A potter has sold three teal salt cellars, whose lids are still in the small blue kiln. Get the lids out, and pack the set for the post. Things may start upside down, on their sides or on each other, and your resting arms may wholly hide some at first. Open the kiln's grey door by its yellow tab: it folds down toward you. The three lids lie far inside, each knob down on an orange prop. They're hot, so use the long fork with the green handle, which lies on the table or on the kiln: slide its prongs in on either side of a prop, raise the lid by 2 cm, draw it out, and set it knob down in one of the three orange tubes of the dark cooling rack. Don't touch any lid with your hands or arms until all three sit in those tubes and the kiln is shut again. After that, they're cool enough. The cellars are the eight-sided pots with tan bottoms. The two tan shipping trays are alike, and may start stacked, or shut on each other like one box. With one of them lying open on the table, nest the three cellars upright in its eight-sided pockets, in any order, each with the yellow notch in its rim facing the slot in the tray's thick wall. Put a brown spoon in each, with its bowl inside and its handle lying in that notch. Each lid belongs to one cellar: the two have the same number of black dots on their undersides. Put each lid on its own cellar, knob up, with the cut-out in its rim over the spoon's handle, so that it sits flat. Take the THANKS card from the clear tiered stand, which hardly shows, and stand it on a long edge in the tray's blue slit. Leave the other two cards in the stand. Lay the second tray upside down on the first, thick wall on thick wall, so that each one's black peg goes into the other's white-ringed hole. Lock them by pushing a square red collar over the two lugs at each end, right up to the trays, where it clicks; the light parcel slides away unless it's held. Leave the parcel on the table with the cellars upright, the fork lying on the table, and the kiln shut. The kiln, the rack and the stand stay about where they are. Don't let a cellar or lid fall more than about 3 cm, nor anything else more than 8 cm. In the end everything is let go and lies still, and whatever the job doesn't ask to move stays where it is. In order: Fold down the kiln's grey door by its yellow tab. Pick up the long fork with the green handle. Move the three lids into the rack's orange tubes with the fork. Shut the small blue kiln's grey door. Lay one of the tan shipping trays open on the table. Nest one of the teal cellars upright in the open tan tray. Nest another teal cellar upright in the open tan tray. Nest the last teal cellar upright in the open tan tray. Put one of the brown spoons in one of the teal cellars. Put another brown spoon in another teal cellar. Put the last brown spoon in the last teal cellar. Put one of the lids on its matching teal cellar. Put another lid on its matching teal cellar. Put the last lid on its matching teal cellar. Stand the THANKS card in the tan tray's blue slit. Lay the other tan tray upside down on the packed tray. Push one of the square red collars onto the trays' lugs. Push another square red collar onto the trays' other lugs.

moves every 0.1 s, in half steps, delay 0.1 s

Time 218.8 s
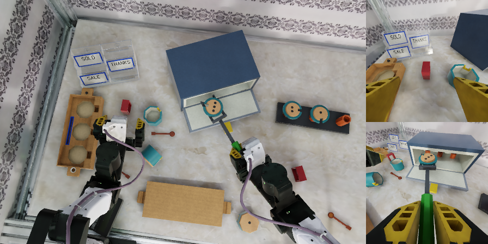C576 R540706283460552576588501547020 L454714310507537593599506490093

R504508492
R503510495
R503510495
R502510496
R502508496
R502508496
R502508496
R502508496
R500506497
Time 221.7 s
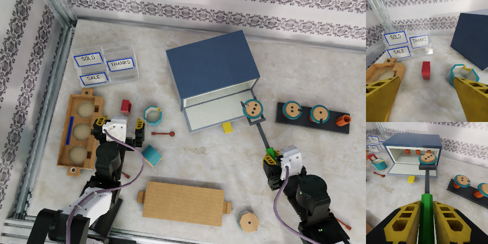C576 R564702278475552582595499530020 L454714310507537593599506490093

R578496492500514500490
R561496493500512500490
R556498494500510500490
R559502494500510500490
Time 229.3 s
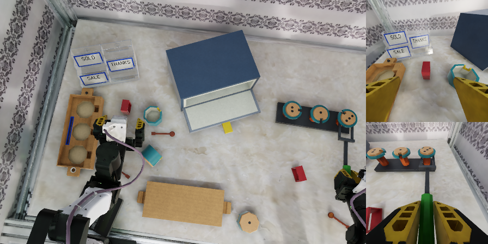C576 R624718263515558580598503479020 L454714310507537593599506490093

R481506431499500496490
R503508449502510496490
R524510463506518495490
R535516477505522496490
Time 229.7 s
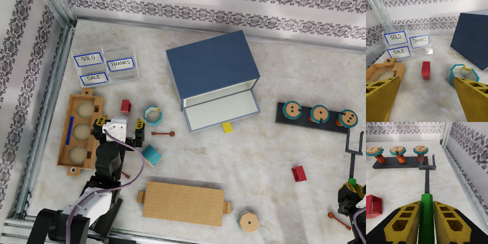C576 R627717254523556579596501472020 L454714310507537593599506490093

R543516487506526495490
R534514504506518495490
R528514516506512495490
R522512528506506495490
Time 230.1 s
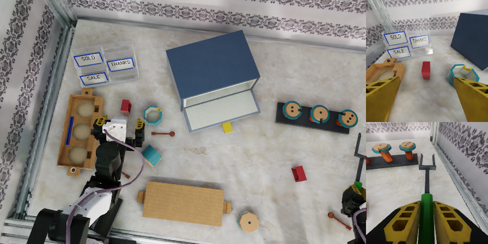C576 R632722253531557576592502462020 L454714310507537593599506490093

R520506538508502494490
R521496549508500491490
R524484560513498487490
R521474552514498486490
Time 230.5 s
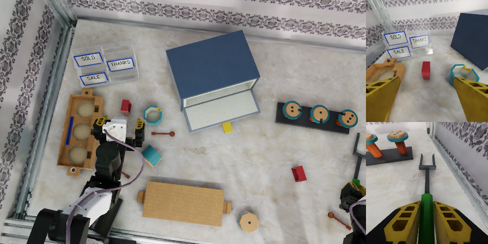C576 R635727257531559575592503460020 L454714310507537593599506490093

R514484537513498487490
R507494528511496491490
R503500523509496493490
R499500518508496494490
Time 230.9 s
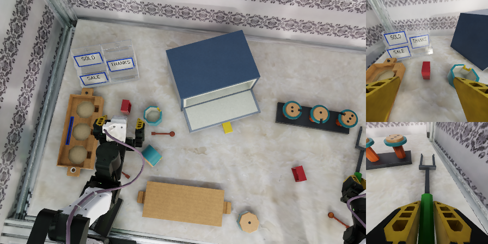C576 R637729260532557576592502460020 L454714310507537593599506490093

R500494516507496492490
R496496514505496493490
R493502511502496496490
R491506507
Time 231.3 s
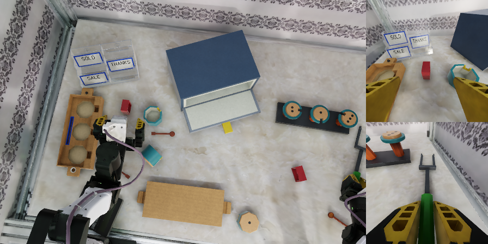C576 R637730261532557576592502460020 L454714310507537593599506490093

R489504506502496499490
R489504506
R488502504
R488502504
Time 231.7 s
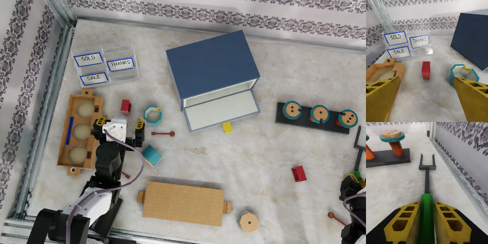C576 R637731261532556576592502460020 L454714310507537593599506490093

R490502503
R490502503
R490502503
R491502502
R494502499
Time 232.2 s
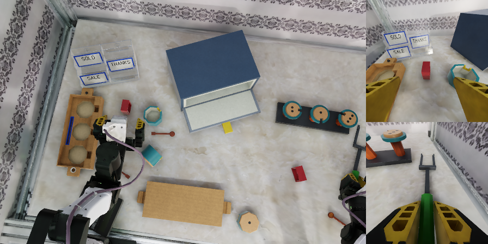C576 R636731262531556577592501461020 L454714310507537593599506490093

R498502497
R498502497
R499502496
R498502497
R498502497
